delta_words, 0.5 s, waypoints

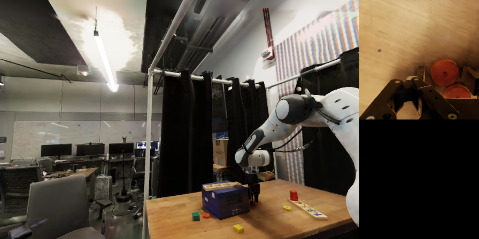R 422 381 915, -1 100 -1, -78 -2 -62, 52. Camera 392, 1 -14 99, 100 4 0

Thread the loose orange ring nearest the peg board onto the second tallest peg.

R left 1 up 1 near 2 tipaway 1 tipright 1 close 52
